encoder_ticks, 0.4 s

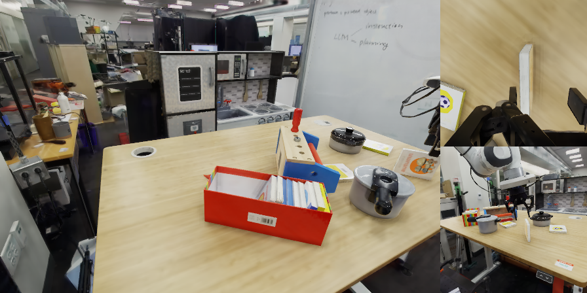R joints -23 -13 -2 -147 -8 141 -51, 414 -208 115, 7 -13 -99, -51 85 -15, 60. Camera 249 639 392, 77 -46 -45, -51 -86 2
1791,1897,2022,378,1953,3651,1467,60

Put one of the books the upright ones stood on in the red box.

1800,1986,1993,505,2052,3535,1351,60
